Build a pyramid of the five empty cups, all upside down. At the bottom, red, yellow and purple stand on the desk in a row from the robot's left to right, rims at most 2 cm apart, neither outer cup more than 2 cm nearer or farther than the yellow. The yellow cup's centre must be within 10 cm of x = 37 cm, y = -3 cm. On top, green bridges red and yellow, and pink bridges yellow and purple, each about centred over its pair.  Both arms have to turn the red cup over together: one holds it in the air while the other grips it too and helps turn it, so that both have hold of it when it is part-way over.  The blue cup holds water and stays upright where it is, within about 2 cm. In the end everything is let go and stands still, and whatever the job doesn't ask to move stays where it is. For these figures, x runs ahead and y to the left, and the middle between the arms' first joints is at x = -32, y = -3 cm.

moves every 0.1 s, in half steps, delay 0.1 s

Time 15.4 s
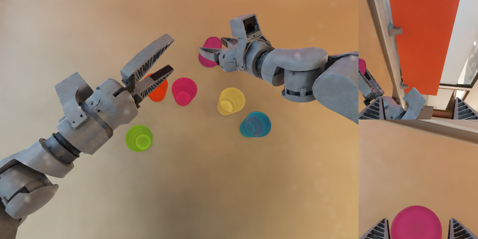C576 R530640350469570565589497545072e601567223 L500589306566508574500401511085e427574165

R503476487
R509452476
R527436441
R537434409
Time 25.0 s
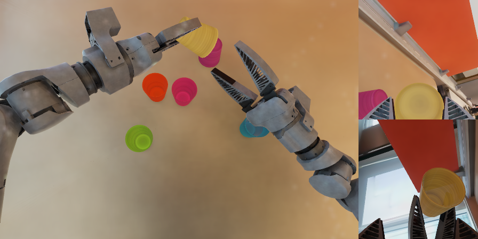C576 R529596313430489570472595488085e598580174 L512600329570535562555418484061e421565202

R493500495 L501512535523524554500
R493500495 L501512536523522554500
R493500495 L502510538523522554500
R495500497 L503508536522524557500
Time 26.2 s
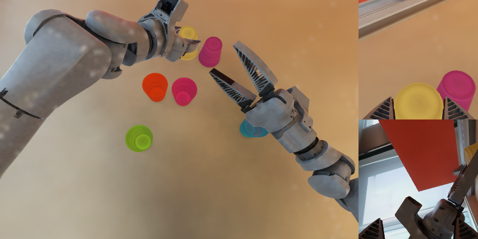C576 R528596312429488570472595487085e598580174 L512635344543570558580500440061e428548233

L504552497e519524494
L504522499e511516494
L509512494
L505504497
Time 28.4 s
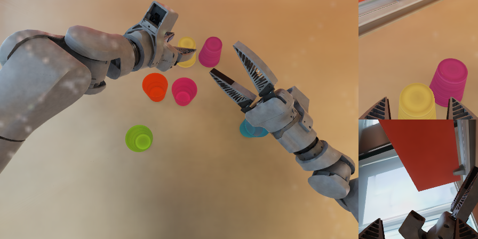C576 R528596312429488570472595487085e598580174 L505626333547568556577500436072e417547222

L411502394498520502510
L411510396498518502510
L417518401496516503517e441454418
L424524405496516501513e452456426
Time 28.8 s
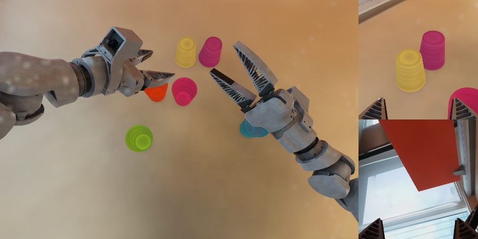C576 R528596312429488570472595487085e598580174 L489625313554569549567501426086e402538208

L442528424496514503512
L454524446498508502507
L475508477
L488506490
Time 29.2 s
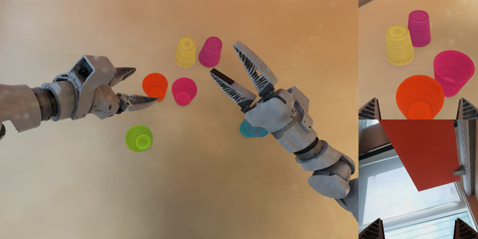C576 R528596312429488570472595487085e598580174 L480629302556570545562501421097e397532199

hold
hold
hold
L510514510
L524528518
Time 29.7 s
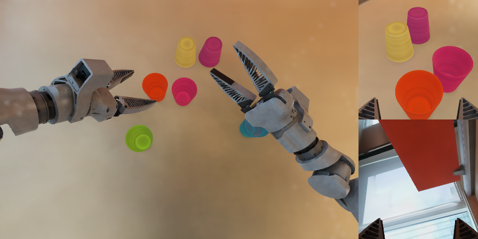C576 R528596312429488570472595487085e598580174 L480630302556570545562500421097e398534200

L536538527
L540544535
L532534528
L523520522
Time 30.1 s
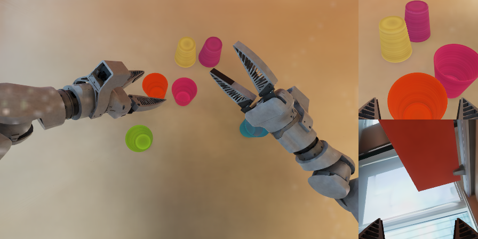C576 R528596312429488570472595487085e598580174 L487639307557569544562500421097e402540204

L509508513500500500495
L503502505500500500495
L499500504500500502490
L498500502500500502490
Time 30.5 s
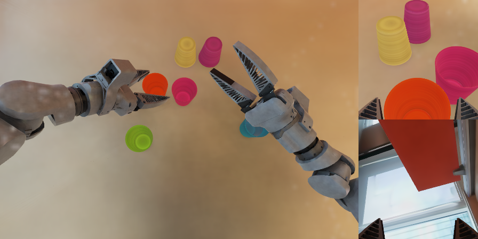C576 R528596312429488570472595487085e598580174 L489640308557569544562500421089e403542206

L496500503500500502490
L496500503500500502490
L496500501500500500495
L498500500500500500490
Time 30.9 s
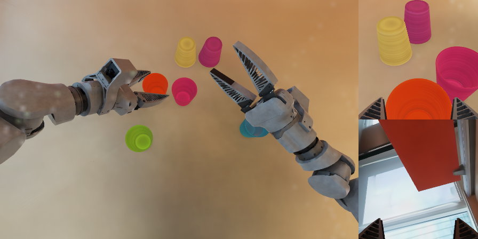C576 R528596312429488570472595487085e598580174 L489640308556570544562500421082e403542206

L500500500500500500495
L500500500500500500495
L500474500500500500495
L500446500500500500505
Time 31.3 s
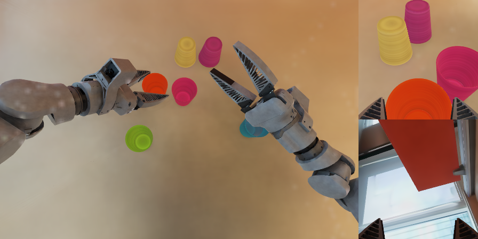C576 R528596312429488570472595487085e598580174 L488638308556570544562500421082e403541206

L502404502
L500380500
L507372503493490487500e484476483
L513376503487480476500e492496481
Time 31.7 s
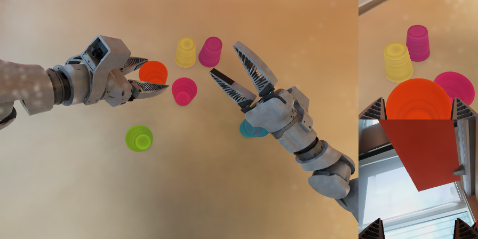C576 R528596312429488570472595487085e598580174 L488614311557568546564498423082e400536204

L527428492476474464500
L532462496473470457500
L529484500472466453500
L531488500472466453500
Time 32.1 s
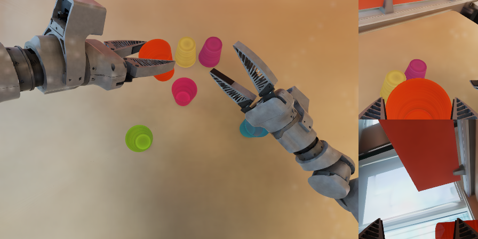C576 R528596312429488570472595487085e598580174 L494600312565557550574467441082e401542200

L533492500470466453500
L535490499470466453500e543582463
L535488501472466453500e551584459
L538488498472466451500
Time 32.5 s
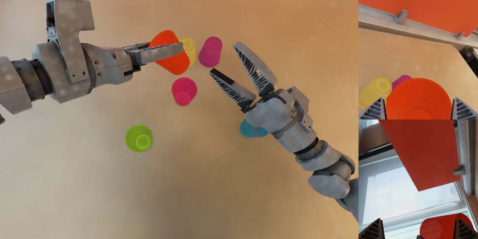C576 R528596312429488570472595487085e598580174 L500596314569546557569435468082e408555193

L535486503472464451500
L532484506474464450500
L532480506476466454500
L528480507475468456500
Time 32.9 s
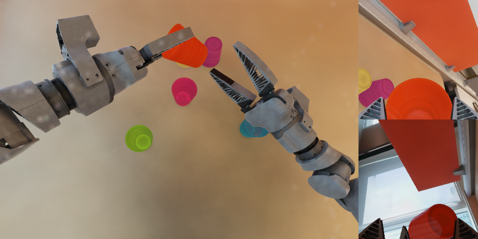C576 R528596312429488570472595487085e598580174 L506592316566535566548412497082e419568185

R500500500500500500495 L522482506481474465500
R500500500500500500495 L515486505487480474500
L508492500493490485500
L506496499499498494500
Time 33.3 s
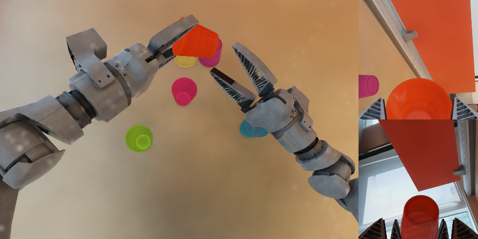C576 R528596312429488570472595487080e598580174 L509589317562530572532406512082e427574179

hold
hold
hold
hold
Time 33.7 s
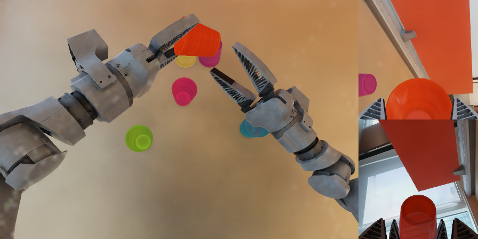C576 R528596312429488570472595487080e597581175 L509588317563529572531406511082e427575179

R485496515
R469492529
R456488546
R452488555
R464488544500500500495
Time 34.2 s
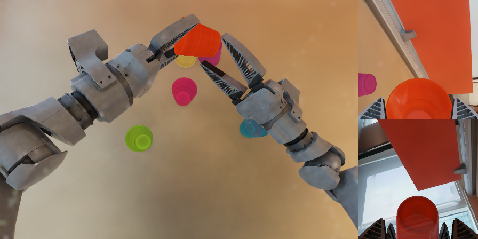C576 R520594319429488569472595487080e594582179 L509589317563529572531406512082e427575179

R478492533500500500495
R491498518500502500490
R498500509500502500490
R500502502500500498490
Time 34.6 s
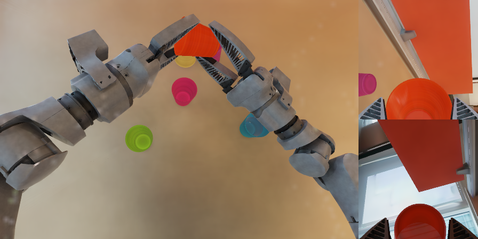C576 R517593323429488570471595487066e591582183 L509588317563529572531406511082e427575179

R500502500500500500490
R500500502500500500490
R500500502500500500490
R500500500500500500495
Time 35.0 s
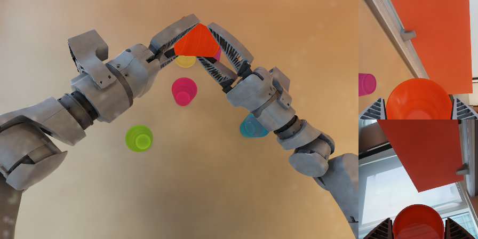C576 R517593323429488569472595487063e591582183 L509588317563529572531406511082e427575179

R500500500500500500495
R500498500501500494495 L500502498499500494500
R502498500502500487505 L500504498500498488500
R502496500502498477500 L502506498501498475500
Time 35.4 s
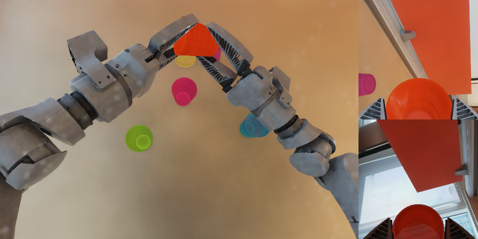C576 R516593323428491569475596487063e592582183 L509589317563527573527404512082e428575178

R504496499502496469500 L502506498502498469500
R504494499503496463500 L501508496501498465500
R502494498502496461500 L503510495500496461500
R502496498502496461500 L503512495500496461500
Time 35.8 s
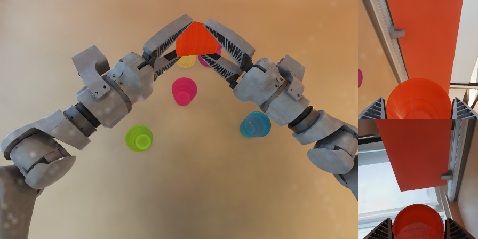C576 R517592323427508567499599488063e597581183 L508589317566510575503401511082e431576175

R504494499502496461500 L505510495500498461500
R502492500503496463500 L505506497501498463500
R502488502505496464500e510496520 L506502499503498463500
R503490504505498473500e504498518 L506500499503498473500
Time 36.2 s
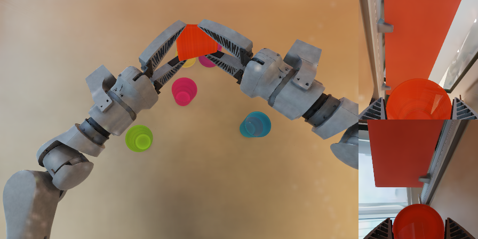C576 R516592323429526565526596489063e601579184 L508592317564492576476403510082e435578176

R500490502502498481500 L506498501502498481500
R503492504502500491500 L504498501500500492519
R500496502 L504498501502502498519
R500498502 L502496500502502500513
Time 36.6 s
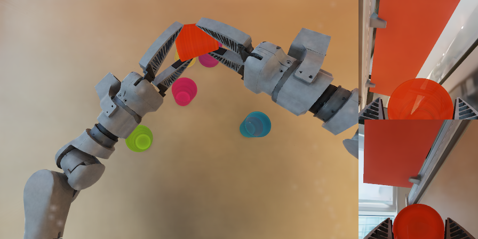C576 R517590323431531565533594491063e602579186 L508592317563487577468406510097e437579177

L502496500
L504496499
L504496499
hold
R494506522503496495500 L471502467501500504500
R488510543506492491500 L439506433499500506500
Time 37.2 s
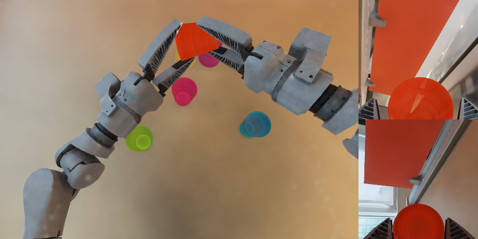C576 R516591324431531565534594491063e602578190 L507591315563486576470405508099e434577174

R479514547518478476500 L415500421497502525495
R469518539527468464500 L408488427495506546495
R467520537530464459500 L428478445496506542490
R467518539530464459500 L455484460498504531491e459464459
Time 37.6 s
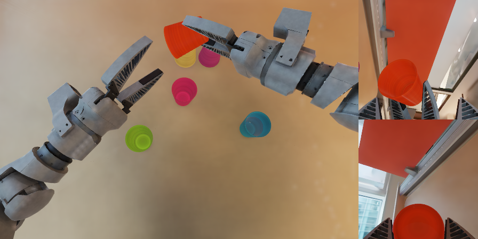C576 R508597331426538556553584514063e603574205 L490588302566503575493401510091e425572162

R470514541532464459500 L478494480499502516494
R468512541533464461500 L494498491
R467512539531464461500
R468510541531464461500
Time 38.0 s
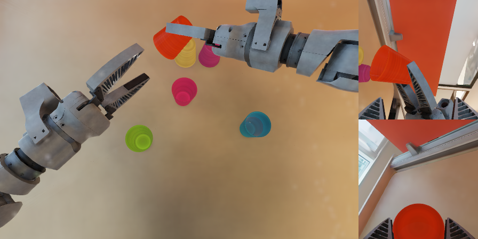C576 R500604336425549545566559546063e601566223 L487588300566508575500401511085e421568159

R464506542531464461500
R462506542531464461500
R462516542533464461500
R462528542533464461500
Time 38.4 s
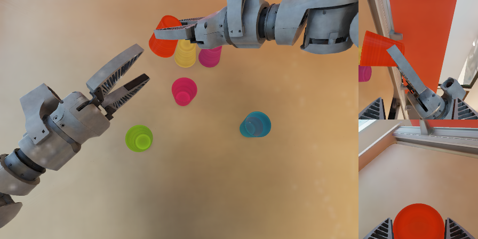C576 R492611340431562537563527573062e595557237 L487588300566508575500401511085e421568159

R467556537528468468500
R472584532525474472500
R482602522516482480500e429510502
R482604514512486487500e423518493
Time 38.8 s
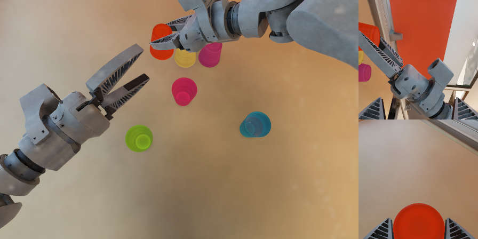C576 R487629345438570536550500587062e584554243 L487588300566508575500401511085e421568159

R488580500505494495500
R491548496
R498520500
R500510500
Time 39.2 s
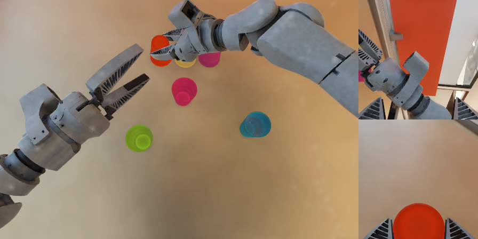C576 R485640346438570536547497588062e576556242 L487588300566508575500401511085e421568159

hold
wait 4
R500502500
R500506500
R500506500500500500514
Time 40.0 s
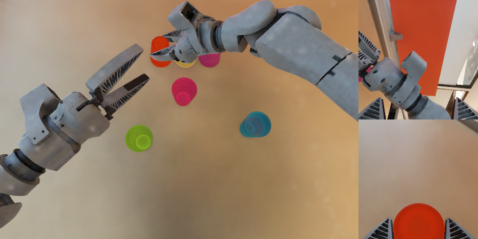C576 R485641346438570536547497588062e575556242 L487588300566508575500401511085e421568159

R500502498500500500511
R500500498498500500506
hold
hold
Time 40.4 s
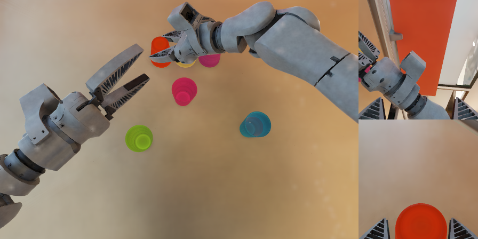C576 R485641345438570535547498588072e575556242 L487588300566508575500401511085e421568159

hold
R510474498
R519450492
R538426476500508500500
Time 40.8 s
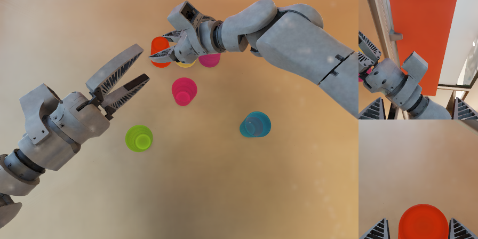C576 R486636344438570535547498588072e580556242 L487588300566508575500401511085e421568159

R534448477500508500500
R545446458500510498500
R553444428500528500500
R562456394500540500500
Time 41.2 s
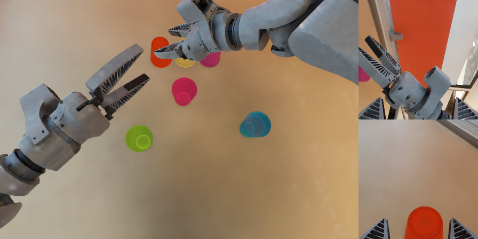C576 R493620339442568544557496582072e593560234 L487588300566508575500401511085e421568159

R566510360495544497509e529596361
R560534353493544497509e493602342
R543556350492542500516
R535558362494540501512
